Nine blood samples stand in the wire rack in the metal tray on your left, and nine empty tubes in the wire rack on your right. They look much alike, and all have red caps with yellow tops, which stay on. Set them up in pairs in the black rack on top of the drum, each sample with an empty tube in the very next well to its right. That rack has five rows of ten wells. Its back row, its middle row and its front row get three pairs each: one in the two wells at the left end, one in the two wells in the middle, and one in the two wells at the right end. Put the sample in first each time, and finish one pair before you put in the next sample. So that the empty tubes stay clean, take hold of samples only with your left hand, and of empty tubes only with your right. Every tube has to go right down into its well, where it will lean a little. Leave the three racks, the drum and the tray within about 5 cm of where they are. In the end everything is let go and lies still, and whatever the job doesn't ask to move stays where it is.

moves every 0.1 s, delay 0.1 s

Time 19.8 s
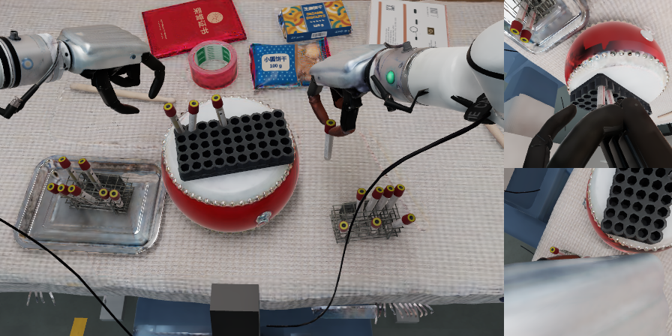C559 R525627349473591470455515588014e587529298 L455630358542585469561499579028e395537296

R445485520506485507490 L445548492496503500500
R443498518506485508490 L448548492496503500500
R452506513504487507490 L457542492497504500500
R461506511504490505490 L465536492497503499500
R474505507503493503490 L478523495498502499500
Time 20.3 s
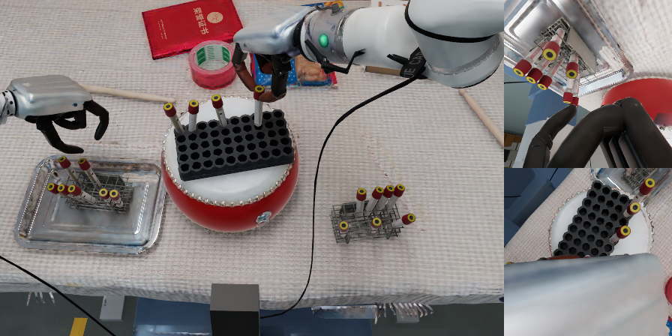C559 R500623358469591471435502576014e581535306 L429652355541583461564504577028e392554299

R483503504502495503490 L486515497
R492501502 L496506499
R497500501 L499502499
R498499501 L502500499
R498499501
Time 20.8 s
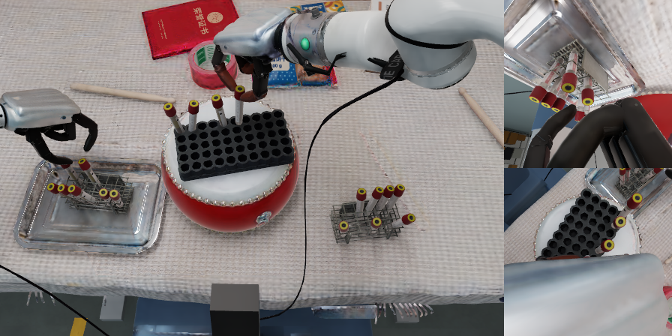C559 R495624360468590471431498572014e580541310 L424658354541582460565505576028e392563300

R498499500
R498498501
R499499500
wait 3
R499500502 L501502499
R499501504501501502490 L502505498500501500500
R499503505 L502510498
R500505503 L501512498
